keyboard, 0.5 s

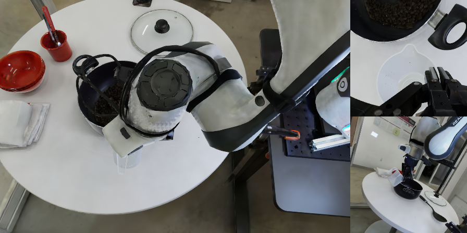R -77 603 247, -20 96 18, 97 22 -9, 7. Camera 775, 0 89 45, 100 0 0

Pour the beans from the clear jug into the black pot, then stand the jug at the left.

> d4 f32 s20 i20 q3 l3 x7
